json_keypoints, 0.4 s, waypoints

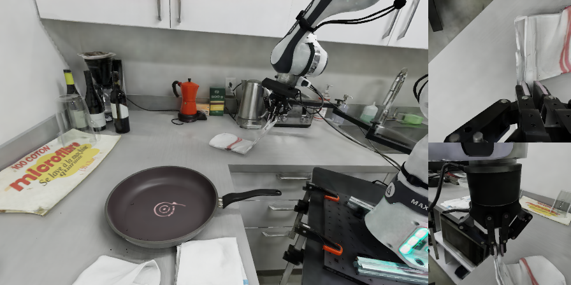R 401 -373 174, 17 -4 -98, 97 -19 18, 9. Camera 273 515 482, 36 -82 -46, -90 -43 7
{"arm": {"points": [380.1, -368.2, 292.6, 387.2, -369.9, 171.9, 414.9, -375.3, 177.1]}}

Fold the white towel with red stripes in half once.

{"arm": {"points": [380.8, -368.7, 294.8, 392.1, -370.2, 175.0, 411.7, -374.0, 178.6]}}
